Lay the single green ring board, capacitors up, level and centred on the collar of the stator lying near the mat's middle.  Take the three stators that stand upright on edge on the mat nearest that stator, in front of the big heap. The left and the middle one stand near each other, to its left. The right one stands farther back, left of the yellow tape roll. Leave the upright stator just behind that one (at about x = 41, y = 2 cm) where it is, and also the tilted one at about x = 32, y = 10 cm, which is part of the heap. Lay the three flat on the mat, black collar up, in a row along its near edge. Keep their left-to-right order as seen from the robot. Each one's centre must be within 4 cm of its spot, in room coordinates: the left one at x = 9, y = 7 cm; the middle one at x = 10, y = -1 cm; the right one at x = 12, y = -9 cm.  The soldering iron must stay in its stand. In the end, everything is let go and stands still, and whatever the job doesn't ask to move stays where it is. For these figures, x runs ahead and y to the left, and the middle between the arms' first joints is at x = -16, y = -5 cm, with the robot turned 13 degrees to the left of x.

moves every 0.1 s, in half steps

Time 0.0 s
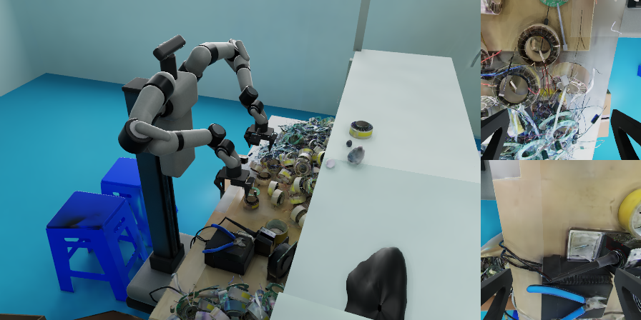C535 R492735528503600500595497469089e422650493 L518739613497600502405497532089e488650681

R506506517500498500500 L500494500496502501500
R509514537500494500500 L496490501493504505500
R517524558501492502500 L496480499486508509500
R518530568501490502500 L494476502483512512500
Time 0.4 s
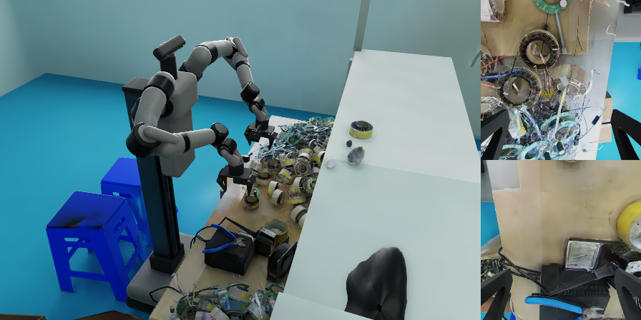C535 R495737534503600499596497471089e428654493 L518735612494600495407496536089e486647683

R520528572501490502500e569528515 L494476506483510511500e464452513
R517530575503490501500e571526521 L490476508481510513500e465452509
R523526570500490500500 L498470507481510511500
R528522571499490498500 L504466505480510509500
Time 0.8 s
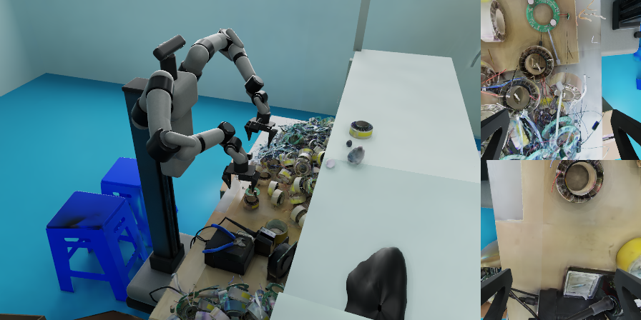C535 R498743547501600500597499476089e441660497 L517730612486597483410495543089e479639686

R520528573501490502494 L498468505481512511500
R522528573500488500494 L494472506481512513500
R520530572500488500500 L494472506483510512500
R515532576501490502500 L494470506481510513500
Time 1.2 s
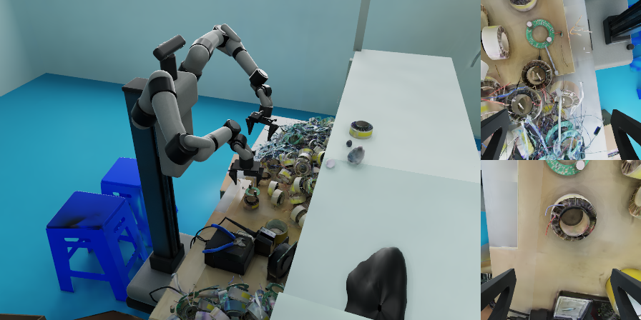C535 R504748560501600499598499482083e453667504 L516723613477593471414494551089e474635687

R517530575501490502500 L494470506481512513500
R517530575501490502500 L496470508481512513500
R514530574501490502500 L494472506481512513500
R516532573501490502500 L492472507480512514500
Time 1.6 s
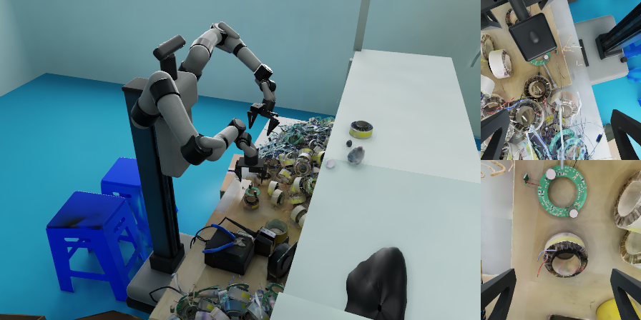C535 R509753573501600499599499487083e463674512 L516716613467586461419495558089e472634688

R513530572501490502500 L492472507481512513500
R504518545501492502500 L496484506490506508500
R499526532503494501500 L495482504488508509500
R500536523 L492476503483512511500
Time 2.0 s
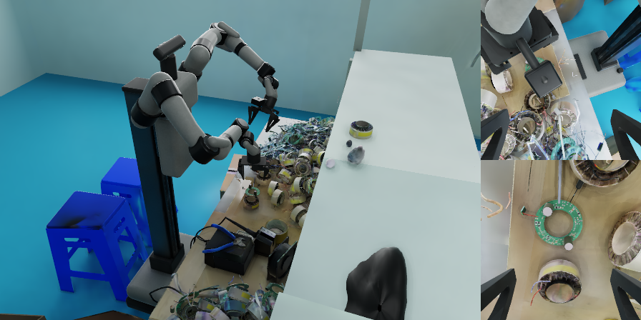C535 R511758580500600499599500490083e467678519 L515712614459580455423496563089e472633688

R499542522501496502500e511518526 L496476506483510511500
R499526526e512508521 L493486505488508509500
R497516516 L494486506490508508500
R496514508 L495482504488508507500
